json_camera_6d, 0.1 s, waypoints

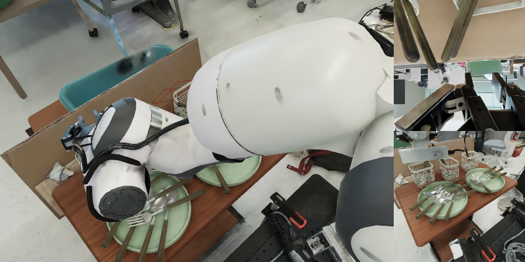R -246 -29 760, -41 -39 82, -89 38 -26, 31. Camera 822, 0 -55 -84
{"arm": {"position": [-0.246, -0.029, 0.760], "rotation": [0.212, 0.838, 0.502, -0.888, 0.381, -0.260], "gripper": 0.031}}

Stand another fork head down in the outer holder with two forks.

{"arm": {"position": [-0.205, -0.023, 0.711], "rotation": [0.184, 0.922, 0.340, -0.953, 0.253, -0.170], "gripper": 0.046}}
